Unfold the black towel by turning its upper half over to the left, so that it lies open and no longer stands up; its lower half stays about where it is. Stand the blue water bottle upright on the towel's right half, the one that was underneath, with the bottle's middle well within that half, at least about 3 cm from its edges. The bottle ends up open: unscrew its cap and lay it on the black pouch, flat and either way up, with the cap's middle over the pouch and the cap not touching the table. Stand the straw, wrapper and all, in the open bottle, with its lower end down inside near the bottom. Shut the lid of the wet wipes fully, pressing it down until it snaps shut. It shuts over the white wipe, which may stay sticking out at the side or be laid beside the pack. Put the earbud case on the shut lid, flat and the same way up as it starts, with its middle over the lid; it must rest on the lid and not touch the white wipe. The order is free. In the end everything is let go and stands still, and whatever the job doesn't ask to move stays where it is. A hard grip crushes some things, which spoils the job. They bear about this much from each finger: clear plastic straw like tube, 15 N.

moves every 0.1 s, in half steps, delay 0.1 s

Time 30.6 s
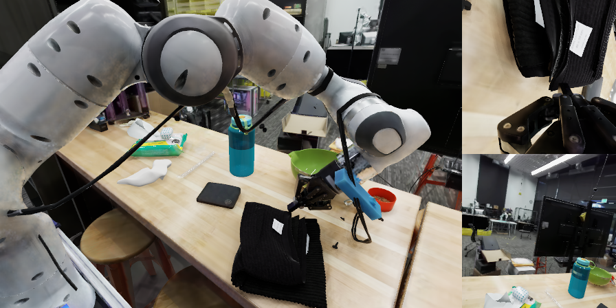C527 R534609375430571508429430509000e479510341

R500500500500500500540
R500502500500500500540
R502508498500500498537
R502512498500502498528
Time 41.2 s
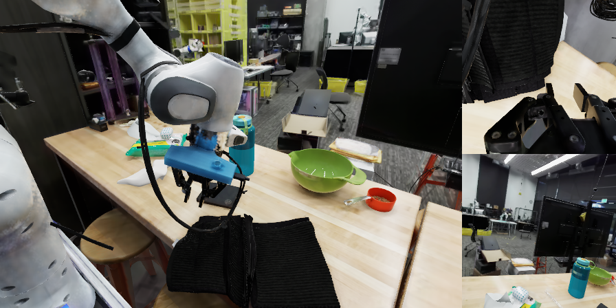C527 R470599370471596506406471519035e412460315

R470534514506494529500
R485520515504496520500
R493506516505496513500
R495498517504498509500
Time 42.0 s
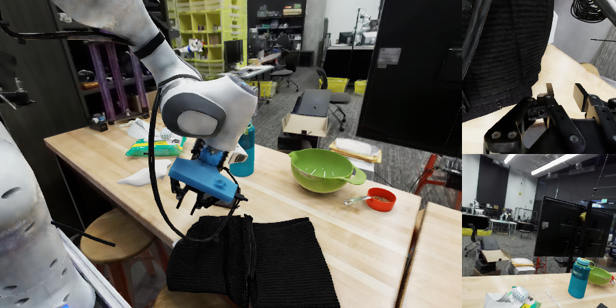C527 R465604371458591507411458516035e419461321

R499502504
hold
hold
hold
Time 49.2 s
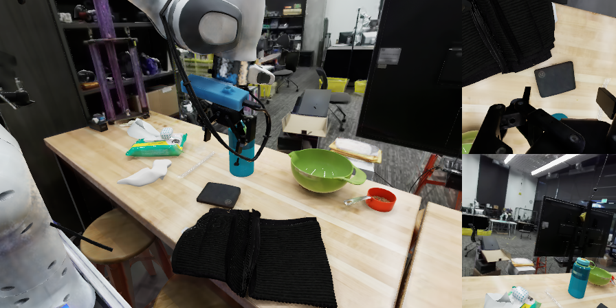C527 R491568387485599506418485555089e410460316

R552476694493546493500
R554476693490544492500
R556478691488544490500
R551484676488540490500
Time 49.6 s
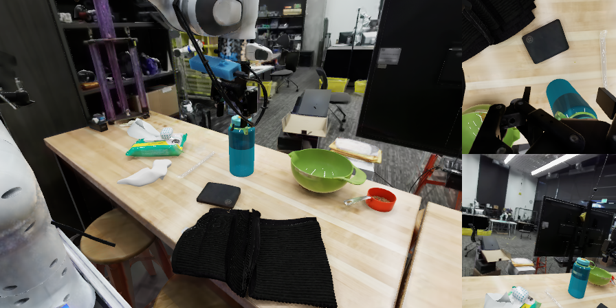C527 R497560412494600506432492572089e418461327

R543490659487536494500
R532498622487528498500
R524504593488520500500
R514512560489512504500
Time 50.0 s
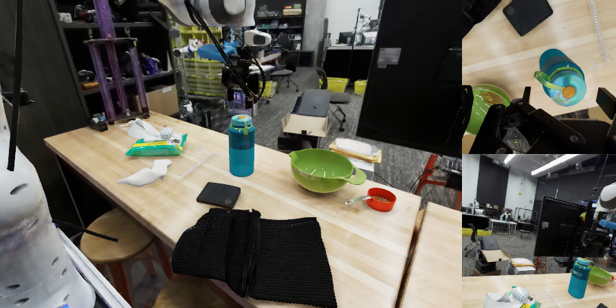C527 R504555433502600504444497583089e426465339

R505516538491508506500
R496518523491504506500
R493520516493502505500
R490520512493502505500
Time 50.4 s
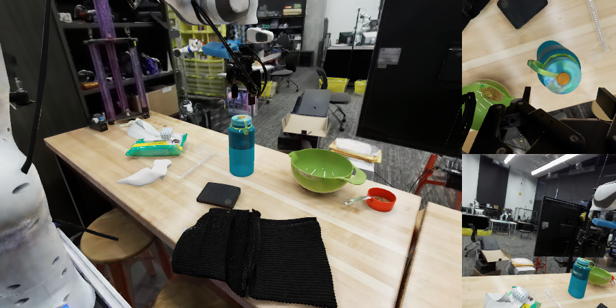C527 R506554437502600503448498585089e430467343

R488520511493502505500
R490518512493500505500
R494514509
R499508506
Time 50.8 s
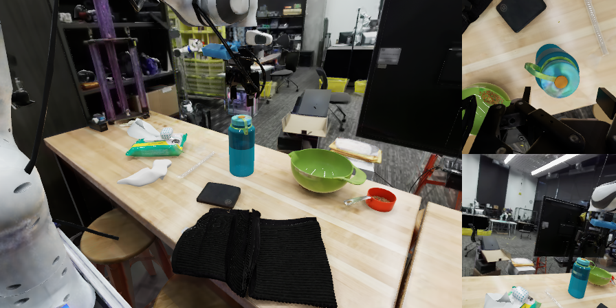C527 R505556438500600501448500585089e430468345

hold
R504496497
R501494496
R499496496
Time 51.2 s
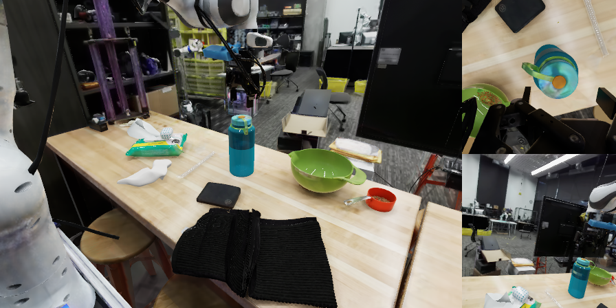C527 R505557439499600500448500585089e432469347

R497498496
R495500497
R497500496
R497500496
R497500494
R497500494
R497500496
R497500496
R497500496
R497500496
hold
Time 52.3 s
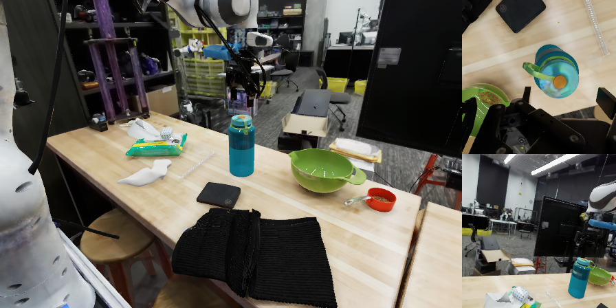C527 R505557439500600499448500586089e431469347

hold
hold
hold
hold
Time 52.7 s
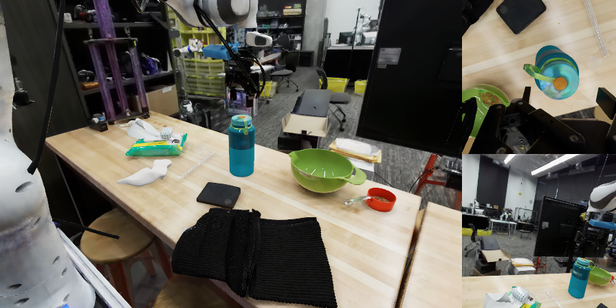C527 R505557439499600499448500586089e431468346

hold
R503516506502486498500
R504530507502470498500
R504552509504464497500
R504566511504464499500
R505570513502476500500
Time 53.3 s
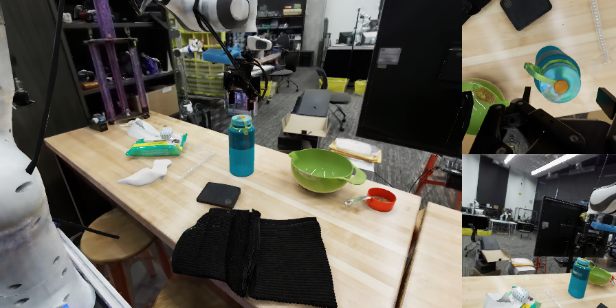C527 R505561438500600500438500578089e431469346

R505570513502486500500
R507550515502494500500
R507530515
R507514515
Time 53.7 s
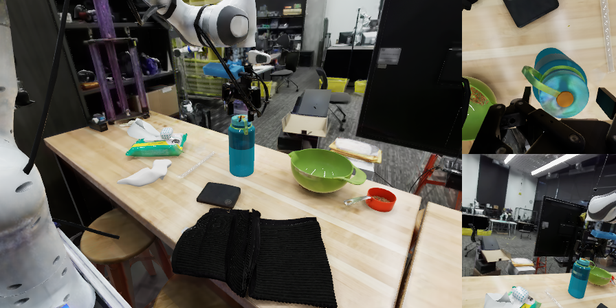C527 R504569438500600499432500574089e432469348

R507506515
R507504513504498499460
R506504511502498500460
R504506509502500500460
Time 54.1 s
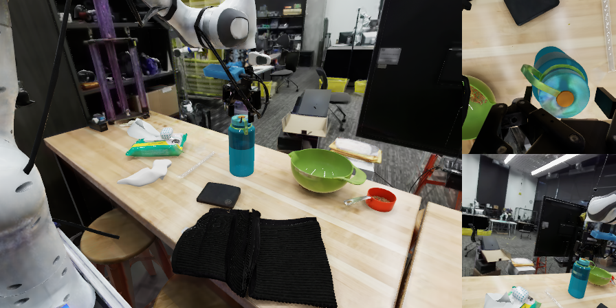C527 R505570439500600500432500573081e433470348

R504504507500500500460
R503504506500500500460
R503504506500500500460
R503504506500500500460
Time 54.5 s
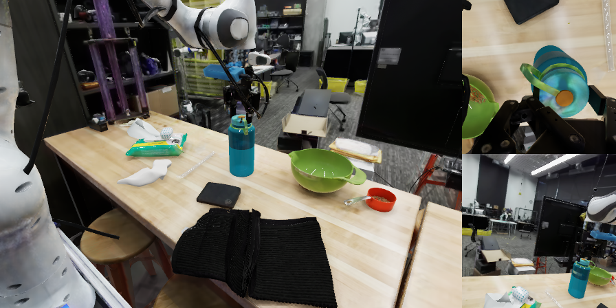C527 R505570439501600500431500573068e433470348

R503504506
R503504506
R503504506
R503504504
R503504504
R503504504
R503504504
R503504504
R503504504
R503504504
R503504504
R503504504
R502478502
R502452502
R501418496
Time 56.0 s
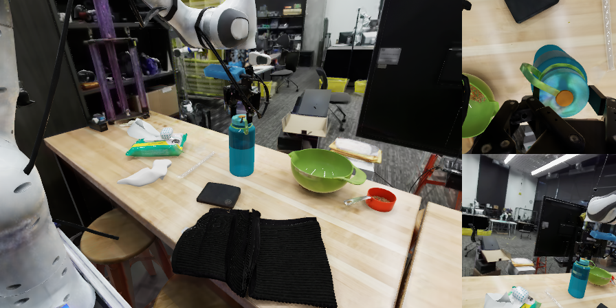C527 R505570440501600501431500573068e433470348

R502382489
R505368454500506500490
R509366419500508500490
R514388365500514500490
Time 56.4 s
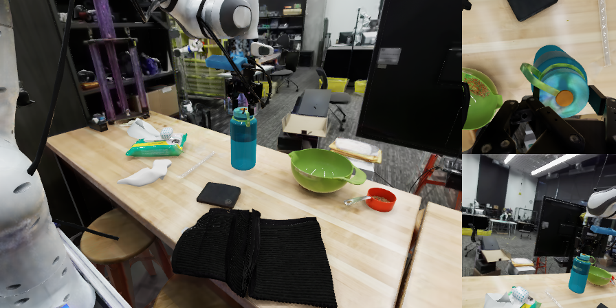C527 R507562440501600500432500573068e433469347

R516408322500516502490
R513432298500518502490
R506448289500518502490
R498456293502518502490
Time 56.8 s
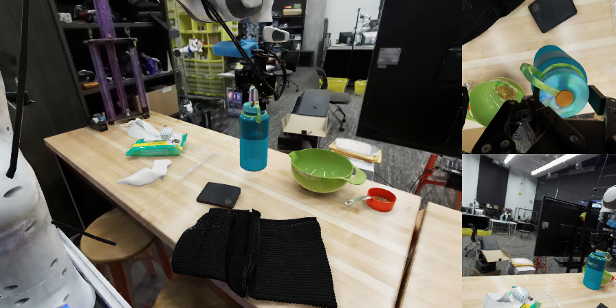C527 R514554419501600500439501579068e428465337

R494460302502518502490
R495460307504516499490
R498462311504516497490
R500462313506516497490
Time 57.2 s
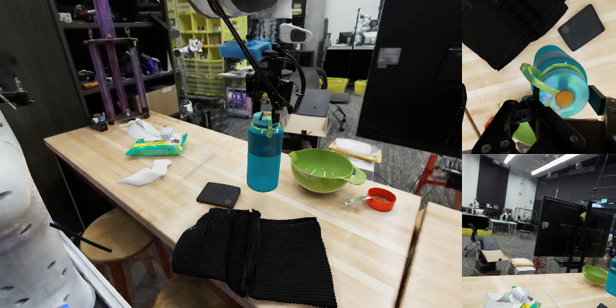C527 R519553391499600498447501585068e422461326

R503462316506516497490
R506468311507518496490
R509472307507518496490
R505490336507516496490
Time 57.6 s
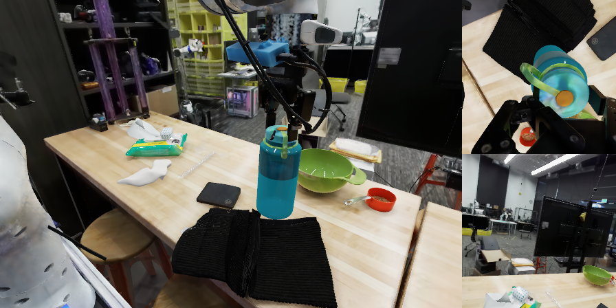C527 R523552363499600498455501589068e416460317

R501506369505512495490
R492528428505506495490
R486544470505502495490
R485544495506500497490
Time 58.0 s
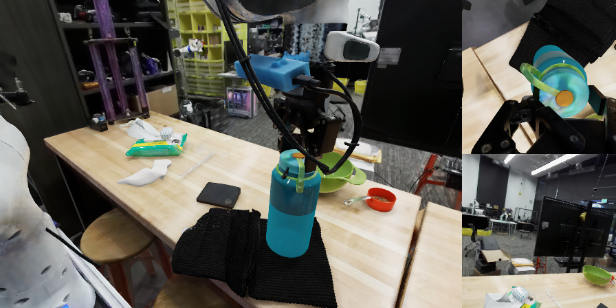C527 R526557343499600498461501592068e414460313

R488536500506500497490
R492528500506500497490
R494520499505500495490
R487514498506500497490
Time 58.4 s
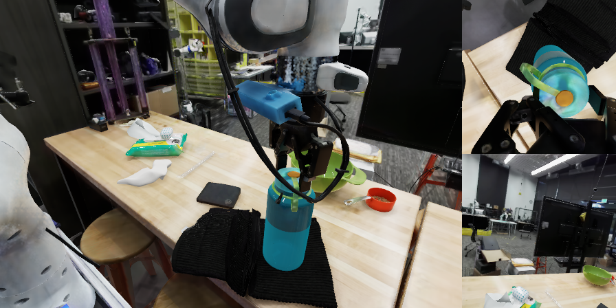C527 R525566343499600498461501592068e415460314

R479524496506500497490
R479524496506500497490
R479522496
R481522496
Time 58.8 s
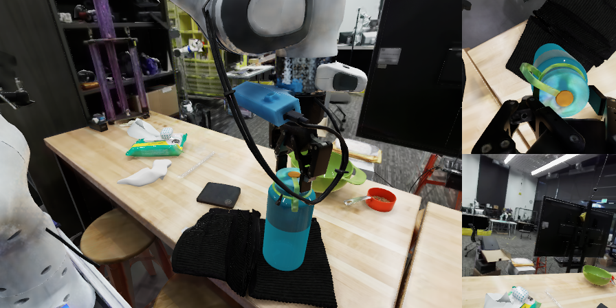C527 R525566343501600499461501592068e415460314

R481522498
R481522498
R481522498
R481522498
R481522498
R483520497502484502490
R483518497502468502490
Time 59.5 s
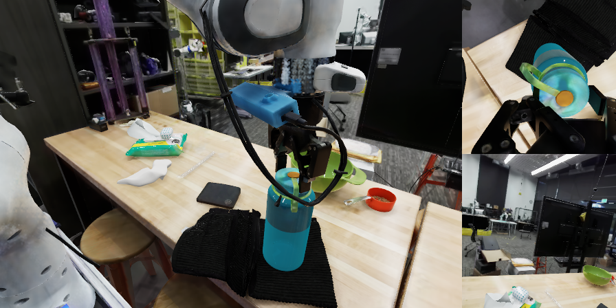C527 R524566342501600499460501592068e414460313

R485518497502438502490
R485516499502416502490
R484516499502398502490
R484516499501386504490
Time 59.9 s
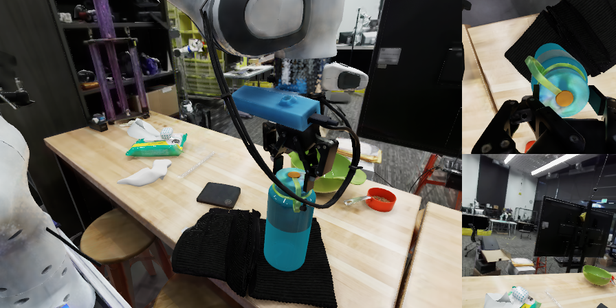C527 R525566342502600500434501575068e414460313

R484516499500380502490
R482518500500378502490
R482518500499376504490
R482518500499376504490
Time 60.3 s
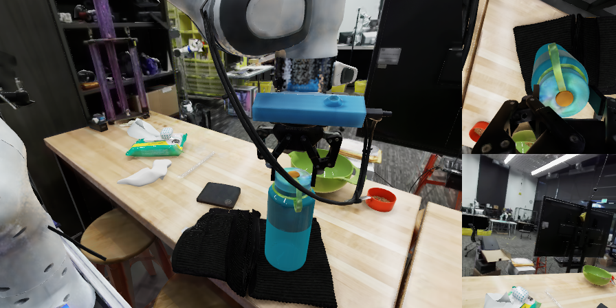C527 R525566342502600500403502524068e414460311

R480518500499376504490
R479518498499376504490
R477516498499388506490
R476516501501398506490
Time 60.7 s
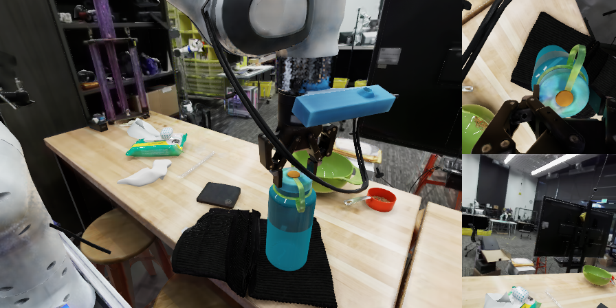C527 R526566342503600500408503462068e415461310

R478490500501420506490
R480464502501438506490
R482446501501456506490
R482430501501466506490
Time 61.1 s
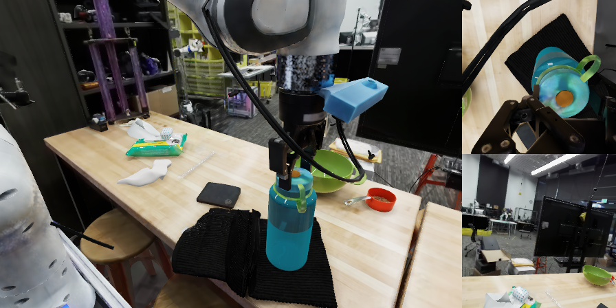C527 R526564342503600499431501428068e415461310

R482442501503478506490
R480462500505488505490
R476480494504494507490
R474490493504498507490
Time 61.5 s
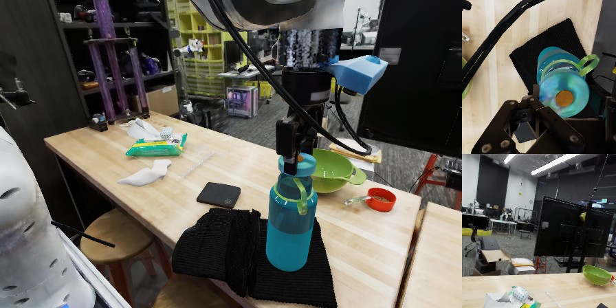C527 R527557343503600499439501421068e414461308

R476492492504498507490
R476492494503498506490
R481492496503500506490
R485492499
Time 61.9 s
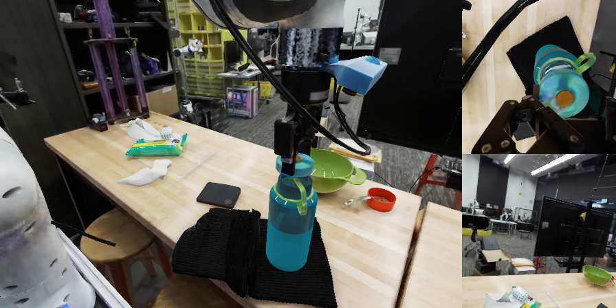C527 R525557342501600499440500420068e414461308

R490496500
R496500501
hold
R500504502
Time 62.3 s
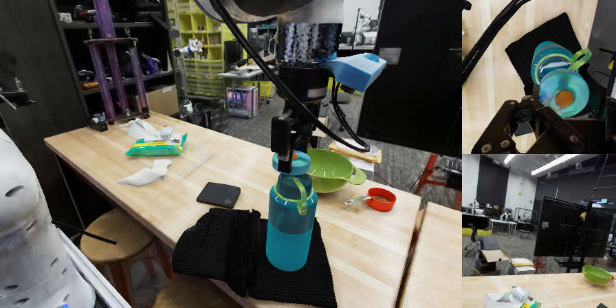C527 R524556342500600500440500420068e413461306

R500504502
R500504500
R500504500
R500504500
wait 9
R497498525500512498490
R492494551500526498490
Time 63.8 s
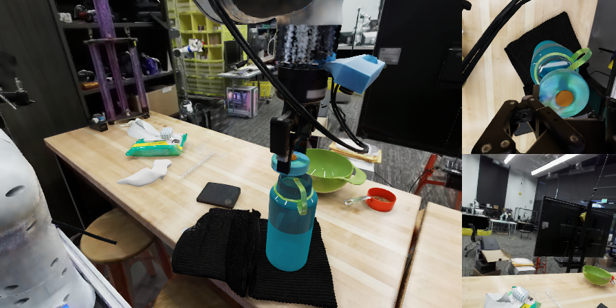C527 R524556342500600500439500421068e413461306

R480488594500544498490
R472484628502558500490
R463490642502566500490
R461496642502568502490
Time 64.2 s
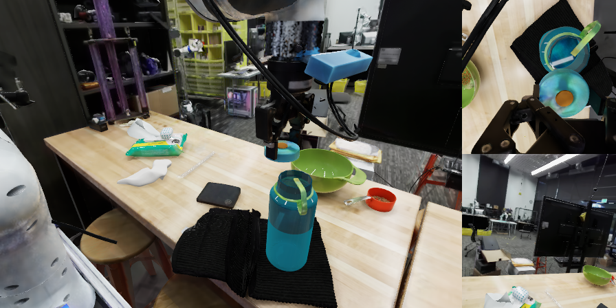C527 R520555354501600500423500436068e413461308

R456514631502568502490
R455532623502568502490
R445560615502568502490
R434584609502568502490
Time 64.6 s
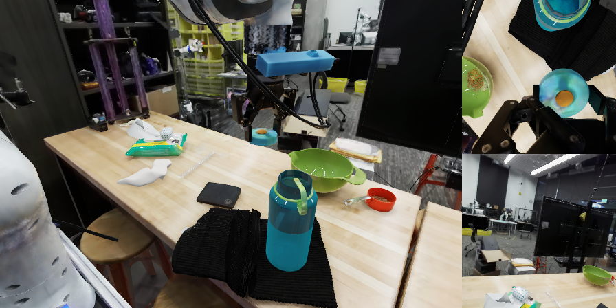C527 R513557373500600500406500466068e414460313

R418612600502568500490
R410630593502566500490
R399650589504566499490
R395666586504568501490
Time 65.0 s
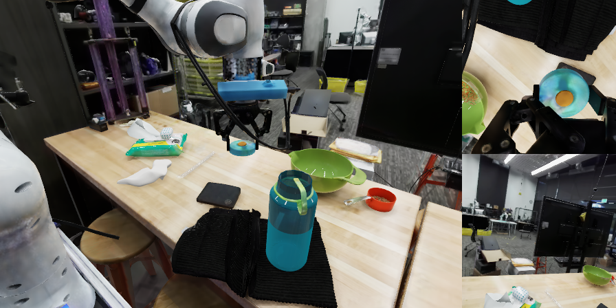C527 R501573388501600499400501499068e416460319

R408660571504558501490
R424650560502548502490
R453628540502532502490
R475610527502520502490
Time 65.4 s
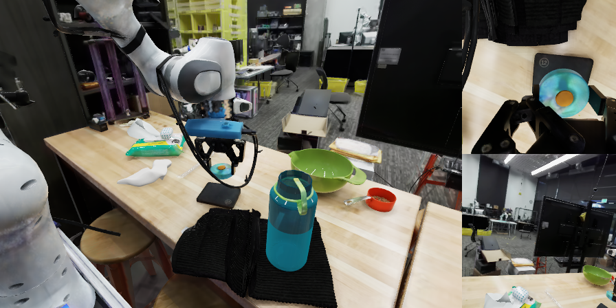C527 R488596398500600500404501527068e421462329

R491592516502512500490
R498578513502508500490
R498562511
R496550511
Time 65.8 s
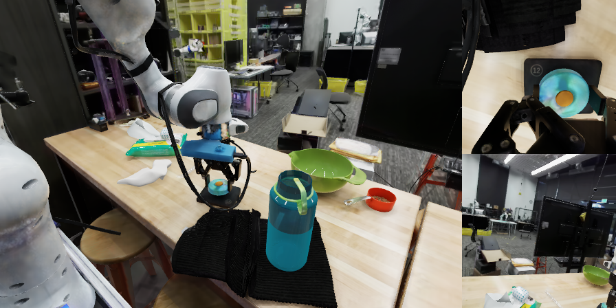C527 R486611400501600500406501533068e427465338

R496530513
R496514513
R496508513
R496508511
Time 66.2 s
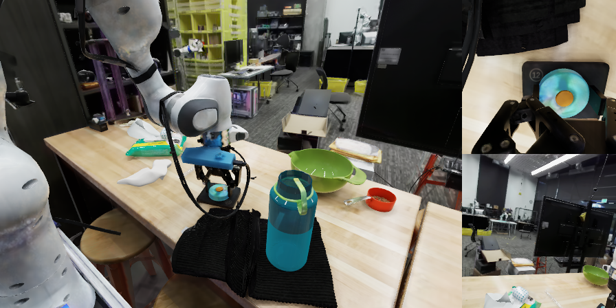C527 R486614400501600500406501534068e429466341

R496508511
R496508511
R496508511
R496508511
R496506511
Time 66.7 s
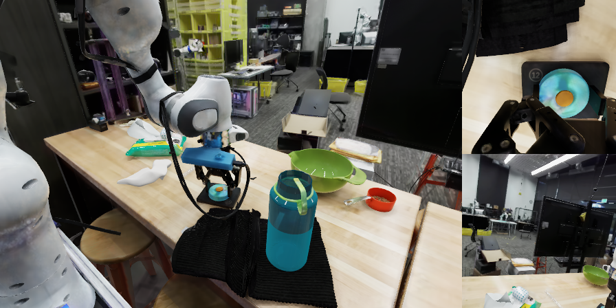C527 R486615400500600500406500535068e429466341

R496506511502498500518
R496506511502498500518
R496506509502498500518
R497506507500498500511
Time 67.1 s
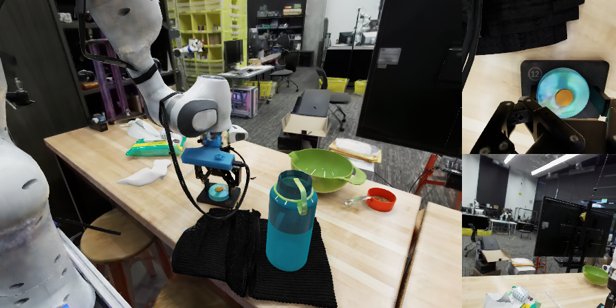C527 R486615401501600501406500535080e429466342

hold
R502496500
R504494499
R502494500
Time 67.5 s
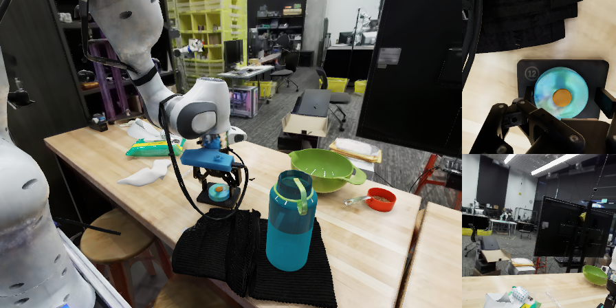C527 R485616401501600500406500534086e430467343

R502494498
R500496498
R499496496
R499496496
R499468496
R499442496
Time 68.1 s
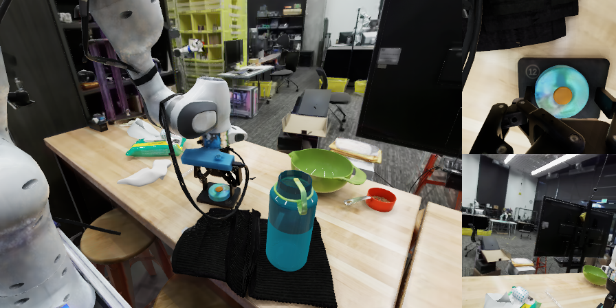C527 R486616402501600501406501534086e429467342

R495410507
R493388516496500503500
R486406562493504504500
R477432602490508502500
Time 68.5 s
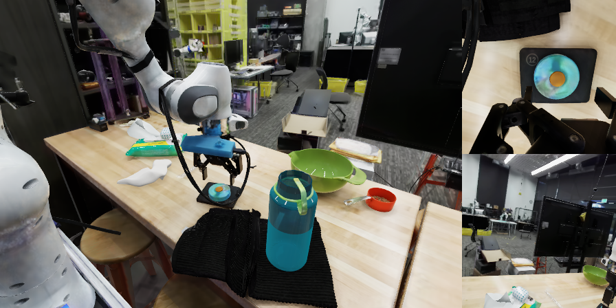C527 R485605405500600502406499534086e426465338

R473470642486512503500
R471500665482514503500
R477522676480514504500
R484534680478516504500
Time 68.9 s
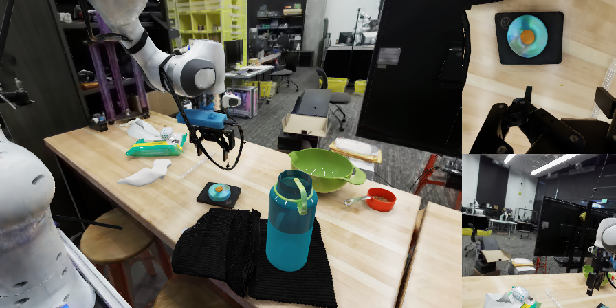C527 R480596424498600499407498538086e425466343

R489538684478516504500
R491536685478516504500
R495532672480516504500
R496530658482514503500
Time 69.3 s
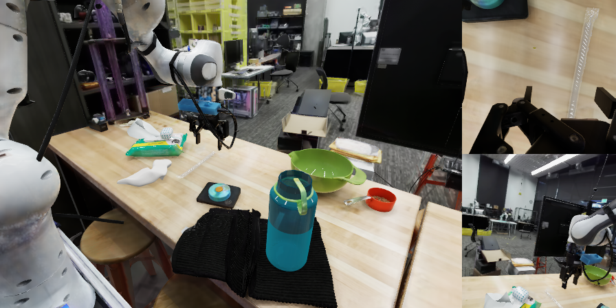C527 R475598450494600492410498543086e430476361

R500528622486512503500
R502524593488512502500
R505520558490510502500
R506514531492508502500
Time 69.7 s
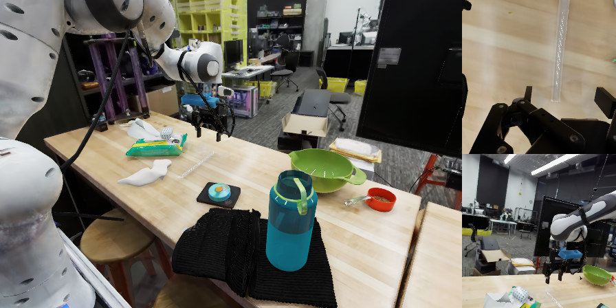C527 R474600468493599488411499546086e433487374

R503510514494506501500
R501508506496506501500
R498508500496506501500
R498508498496506501500
